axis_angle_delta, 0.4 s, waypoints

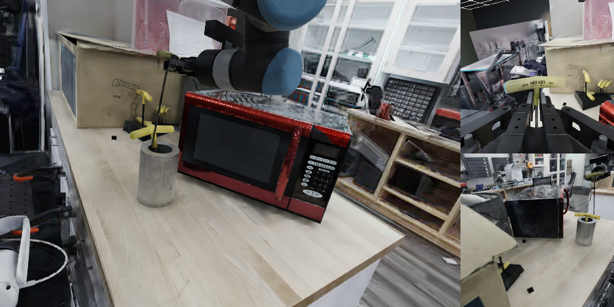R 531 6 367, -26 95 -16, 96 24 -15, 8. Camera 255 -587 439, 60 71 -37, 80 -57 19

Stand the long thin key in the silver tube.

position: 0.0 -2.3 -11.3; rotation: 0.85 -0.26 -0.46 15.0; gripper: 0.0
